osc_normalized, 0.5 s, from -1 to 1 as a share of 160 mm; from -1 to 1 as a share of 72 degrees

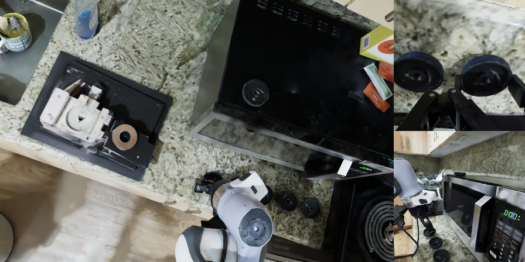R 523 -87 24, 34 -6 -94, 17 99 0, 61. Camera 452 208 1006, 21 -25 -95, -5 -97 24

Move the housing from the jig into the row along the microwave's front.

[0.001, -0.006, 0.000, 0.000, 0.000, 0.000, 0.52]
